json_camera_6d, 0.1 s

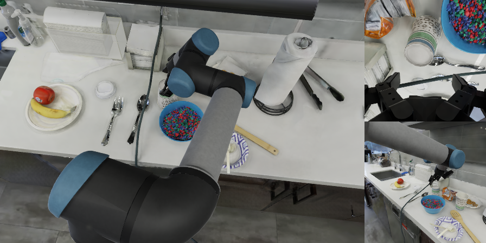R -67 -144 958, -46 26 85, -10 93 -34, 85. Camera 950, 0 -46 -89
{"arm": {"position": [-0.067, -0.144, 0.958], "rotation": [0.881, 0.240, 0.407, -0.097, 0.935, -0.342], "gripper": 0.085}}

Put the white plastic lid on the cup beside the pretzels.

{"arm": {"position": [-0.076, -0.149, 0.941], "rotation": [0.943, -0.022, 0.333, 0.143, 0.928, -0.344], "gripper": 0.085}}
